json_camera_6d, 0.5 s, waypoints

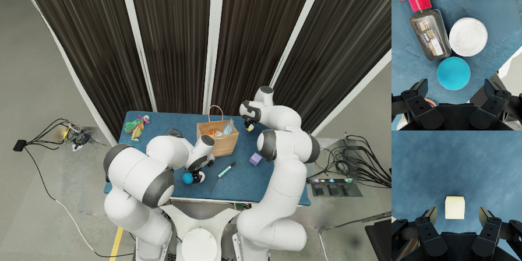R 369 -41 1405, -2 54 84, -84 44 -30, 65. L -33 253 1204, -27 64 72, 45 74 -49, 85. Camera 1229, 1 -53 -85
{"right": {"position": [0.369, -0.041, 1.405], "rotation": [0.537, 0.717, -0.444, -0.843, 0.444, -0.304], "gripper": 0.065}, "left": {"position": [-0.033, 0.253, 1.204], "rotation": [0.849, -0.193, 0.492, 0.454, 0.744, -0.490], "gripper": 0.085}}

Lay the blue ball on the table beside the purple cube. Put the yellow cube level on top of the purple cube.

{"right": {"position": [0.371, -0.021, 1.448], "rotation": [0.512, 0.726, -0.458, -0.859, 0.426, -0.284], "gripper": 0.065}, "left": {"position": [-0.041, 0.278, 1.245], "rotation": [0.839, -0.186, 0.512, 0.456, 0.752, -0.476], "gripper": 0.085}}
